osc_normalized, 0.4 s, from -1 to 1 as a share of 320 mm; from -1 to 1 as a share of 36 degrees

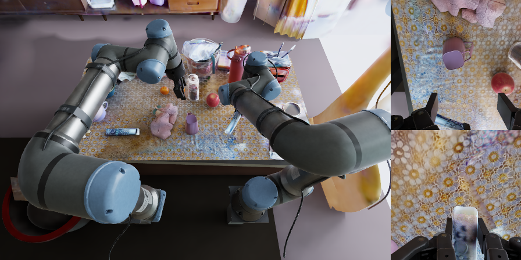R 418 -261 123, -12 6 -99, -51 -86 0, 30. L 409 6 290, 0 -20 -98, 100 0 0, 70. Camera -183 -45 1019, 49 0 -87, 0 -100 0

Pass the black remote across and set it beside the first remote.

[-0.006, 0.135, 0.090, -0.001, -0.003, -0.450, 1.00, 0.000, 0.000, 0.000, 0.000, 0.000, 0.000, -0.59]
